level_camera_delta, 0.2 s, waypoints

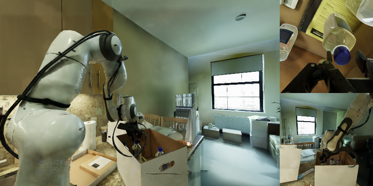R -37 353 838, 13 97 22, -86 0 52, 47. Camera 574, 0 0 100, 100 2 0

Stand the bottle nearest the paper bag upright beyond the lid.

R504510506501502498491
